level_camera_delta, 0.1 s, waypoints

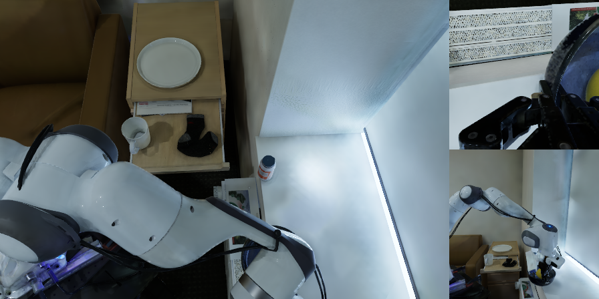R 137 931 51, 0 96 27, 4 -27 96, 10. Camera 1052, 1 89 45, 100 -1 0

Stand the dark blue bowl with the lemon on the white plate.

R450430520503502499490
